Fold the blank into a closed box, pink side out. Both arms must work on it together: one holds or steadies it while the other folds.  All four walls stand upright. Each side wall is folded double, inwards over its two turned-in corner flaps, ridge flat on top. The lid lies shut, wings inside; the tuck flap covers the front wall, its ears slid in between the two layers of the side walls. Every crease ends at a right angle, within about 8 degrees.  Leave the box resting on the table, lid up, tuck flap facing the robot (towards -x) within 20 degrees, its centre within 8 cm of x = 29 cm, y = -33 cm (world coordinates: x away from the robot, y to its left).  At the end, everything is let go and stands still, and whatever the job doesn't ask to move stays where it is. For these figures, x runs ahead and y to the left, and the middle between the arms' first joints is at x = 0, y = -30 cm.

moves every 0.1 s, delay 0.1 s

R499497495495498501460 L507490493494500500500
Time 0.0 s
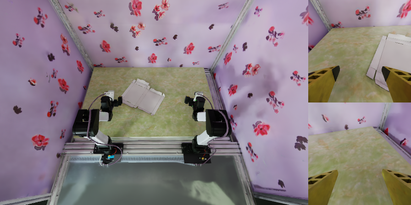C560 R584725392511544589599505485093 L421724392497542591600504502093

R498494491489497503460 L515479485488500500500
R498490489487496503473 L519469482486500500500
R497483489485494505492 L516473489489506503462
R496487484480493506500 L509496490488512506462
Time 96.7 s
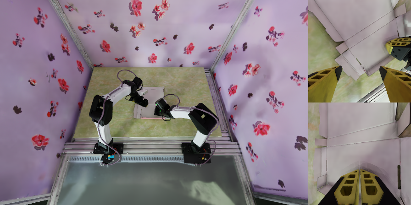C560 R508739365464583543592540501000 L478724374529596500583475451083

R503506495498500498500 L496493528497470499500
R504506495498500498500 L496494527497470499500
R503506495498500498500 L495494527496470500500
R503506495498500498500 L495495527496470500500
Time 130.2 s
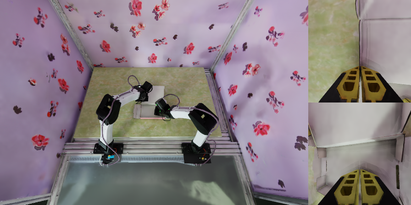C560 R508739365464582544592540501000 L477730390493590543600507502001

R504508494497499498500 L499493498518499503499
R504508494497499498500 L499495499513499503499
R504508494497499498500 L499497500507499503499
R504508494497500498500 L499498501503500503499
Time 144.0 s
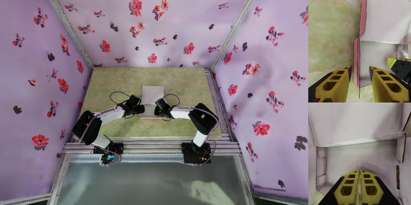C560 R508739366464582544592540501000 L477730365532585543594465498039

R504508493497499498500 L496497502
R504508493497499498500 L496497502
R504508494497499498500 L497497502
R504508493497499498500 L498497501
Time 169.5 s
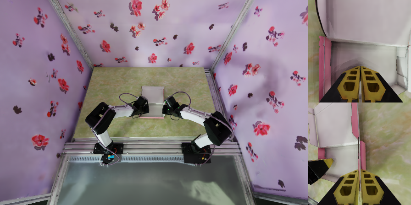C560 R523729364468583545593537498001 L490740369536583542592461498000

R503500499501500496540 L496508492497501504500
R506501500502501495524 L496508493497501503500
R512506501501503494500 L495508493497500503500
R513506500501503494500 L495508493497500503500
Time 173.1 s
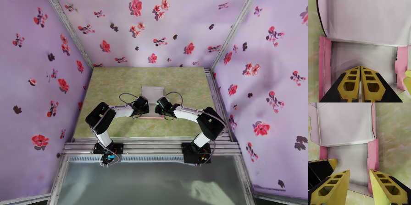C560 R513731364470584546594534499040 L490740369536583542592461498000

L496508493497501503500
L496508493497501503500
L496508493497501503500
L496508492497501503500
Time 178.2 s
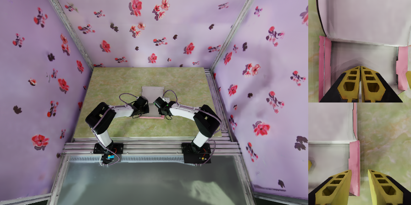C560 R523732364501589546600499499033 L490740369536583542592461498000

R498514501499500500490 L496508493497501503500
R498516501499500500490 L496508492497501503500
R499518500498500499495 L496508492497501503500
R500520499 L496508492497501503500
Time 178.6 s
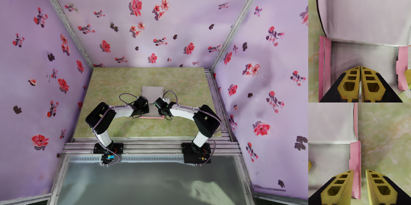C560 R523733364499588547600501499024 L490740369536583542592461498000

R499521499 L496508492497501503500
R500522499498500498500 L496508492497501503500
R500519499498500498500 L496508493497501503500
R500516499 L496508493497501503500
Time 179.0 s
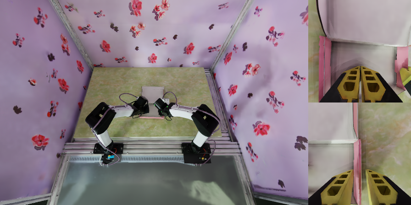C560 R523736364499588548600501499024 L490740369536583542592461498000

R500513499 L496508493497501503500
R500512499498500498500 L496508492497501503500
R501513498497500498500 L496508492497501503500
R501511498497500498500 L496508493497501503500
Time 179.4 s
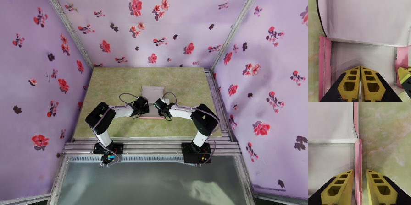C560 R522737365499588547600501499024 L490740369536583542592461498000

R501506499 L496508492497501503500
R500502499 L496508492497501503500
L496508492497501503500
L496508492497501503500
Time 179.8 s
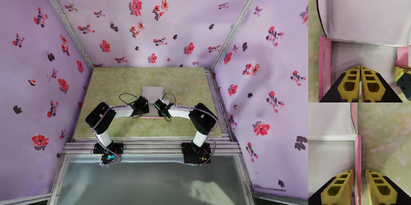C560 R523739364501589546600499499024 L490740369536583542592461498000

R500500500500500500495 L496508492497501503500
R500500500500500500495 L496508492497501503500
R500500500500500500495 L496508493497501503500
R500500500500500500495 L496508493497501503500
R500500500500500500495 L496508493497501503500
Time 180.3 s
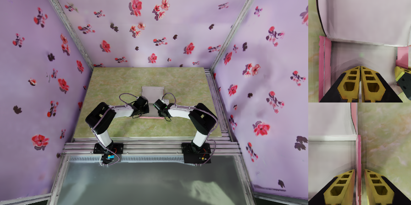C560 R523739364501589546600500499017 L490740369536583542592461498000

R500500500500500500495 L496508492497501503500
R500500500500500500495 L496508492497501503500
R500500500500500500495 L496508492497501503500
R501500499500500500495 L496508493497501503500
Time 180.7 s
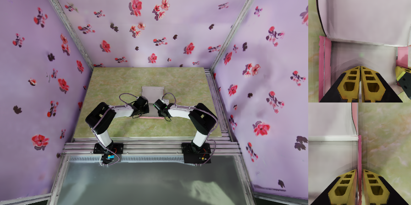C560 R523739364501589546600500499009 L490740369536583542592461498000

R500500499499500500495 L496508492497501503500
R500501499499500500495 L496508492497501503500
R499500499499500501495 L496508492497501503500
R499500500 L496508492497501503500
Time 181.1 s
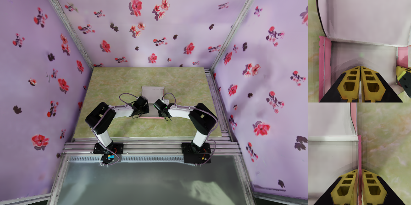C560 R523739364501589546600499499006 L490740369536583542592461498000

L496508492497501504500
R499500499499500500509 L496508492497501503500
L496508493497501503500
L495508493497501504500
L496508492497501503500
L496508493497501503500
L496508492497501503500
L496508492497501503500
L496508492497501503500
L495493493497501503509
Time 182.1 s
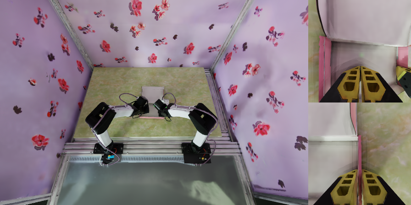C560 R523739364501589546600499498006 L490740369536583542592461498000

L494478493497501503500
L494468493497500503500
L494453495498500503500
L497440500
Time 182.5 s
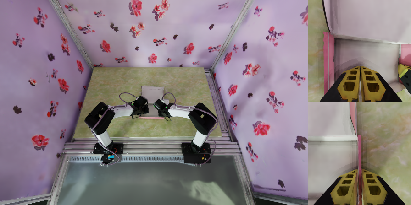C560 R523739364501589546600499499006 L488739367533587538594465500000

L501434505504500498500
R500500500501500501525 L491445511507507495500
R500500500501500501525 L479459515510515493500
R501500501501500500514 L472468518512521491500
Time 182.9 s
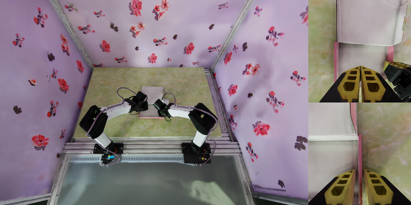C560 R522739364501589545600500499023 L486727369534586538593463499000

L474471516515527490500
R501499499505500500500 L484468517518531488500
R501497498509500500500 L489463521522534486500
R501496496513500500500 L490460522524534485500
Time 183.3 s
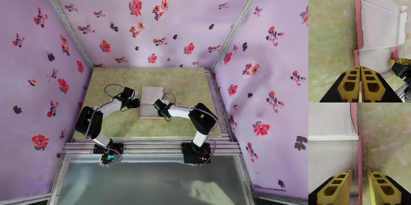C560 R522739364501589546600499499030 L472727375545582535589458484000

R502495495515500500500 L489461522524535485500
R502494495515501501500 L489464522524535485500
R503493496516502501500 L489464524524535485500
R504492497516502501500 L498469523524533488500
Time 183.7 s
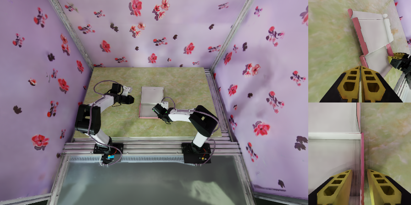C560 R522739362500582557600499501030 L463723382563571532576451458000

R505490497517503501500 L508476522524530490500
R505491499513503501500 L515482522524528492500
R506491501509503501500 L515484523523526492500
R506493503506503501500 L513483528524524492500
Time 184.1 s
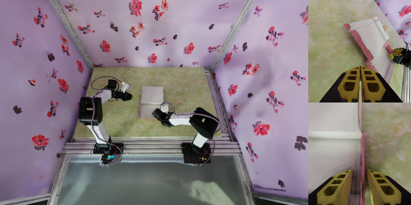C560 R521739361500575566600499501030 L462723391575561526560454434000

R506493502505502500500 L510482529525522492500
R506493502505502500495 L508483528524521492500
R506493502505502500495 L508484527524521492500
R505494502504502500495 L508485527523521492500
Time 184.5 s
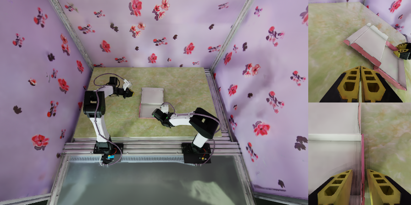C560 R522738361500574567600499501028 L464725401582553522545465417000

R503494502503502500495 L508485526522521492500
R501495503502501501495 L510491517517516493500
R499495502502501501495 L512497507511511494500
R499497502501501501495 L510494498506507495500
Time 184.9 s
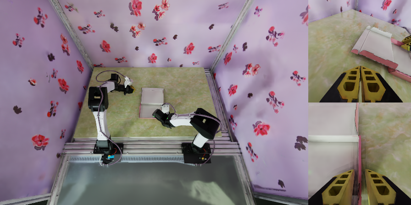C560 R523738361501572569600498500021 L465728410587546518530479407000

R499498501501501501495 L511495500505506495500
R499499501500500501495 L512496501505505496500
R499499501500500501495 L512498503506505496500
R498499501500500501495 L512494503506504496500
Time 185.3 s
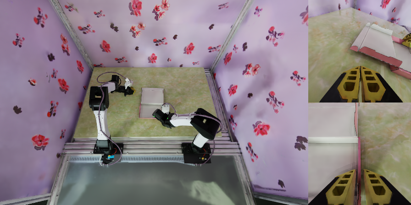C560 R523737361501572570600499499014 L465732410587546516529478407000

R498500500500500501495 L512492503506504496500
R498500500500500501495 L512492503506504496500
R499500501500500501495 L512495502505504496500
R499500500500500501495 L512497501504504496500
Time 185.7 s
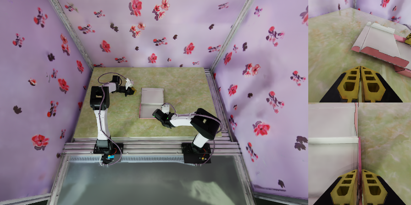C560 R523737361501572570600499499006 L466734411587546517528481406000

R499500500500500501495 L513497501503503496500
L512495500503503496500
R499500500500500500509 L511493500503503496500
L509491500503503496500
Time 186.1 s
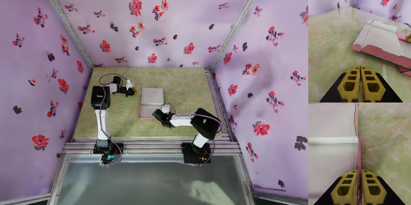C560 R523737361501572570600499499006 L467736411588545517528481406000

L509490500503503496500
L509489499502503496500
L509489499502503496500
L509489498502503496500
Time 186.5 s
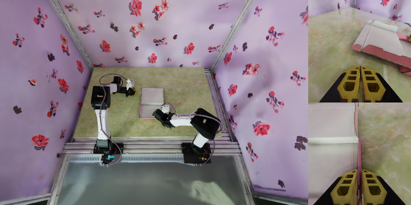C560 R523737361501572570600499499006 L468736411588545517528482406000

L508490499502503497500
L505491499502502497500
L503492501
L500494502
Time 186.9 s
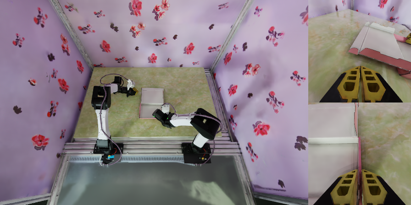C560 R523737361501572570600499499006 L470735411589543515525482405000

L500495502
L499496502
L499497502
L499497502
L499497502
L499497501
L499497501
L499497501
L500497501
L500497501
L500497501
L499497501
L500497501
L500497501
L500498501
L500497501
L500498501
L504501498502501501500
L507505496505503502500
L511509493506504503500
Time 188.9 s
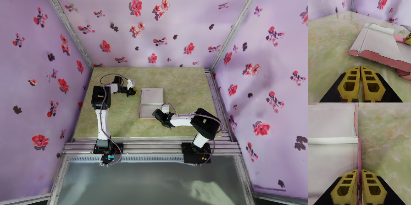C560 R523737361501572570600500499006 L470734411590541515524482405000

L513513490507505504500
L510513490506504504500
L509510494505502504500
L508508497504501503500
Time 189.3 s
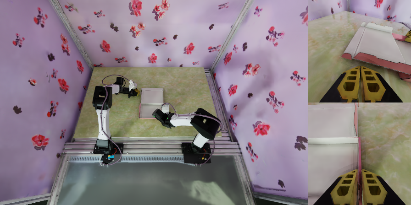C560 R523737361501572570600500499006 L474736409590541513521486403000

L509507498503500503500
L507507498502500503500
L506507497500499503500
L506507497
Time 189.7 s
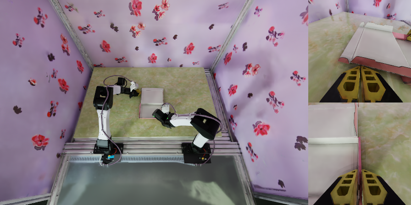C560 R523737361501571570600499499006 L476736409590541514519490402000

L509507496
L510507496
L509506495
L507506495
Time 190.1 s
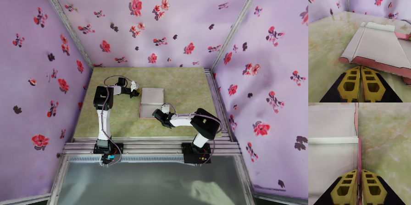C560 R523737361502571570600499498006 L477736409589542515521490403000

L506506494
L506506494
L506506494
L505505494
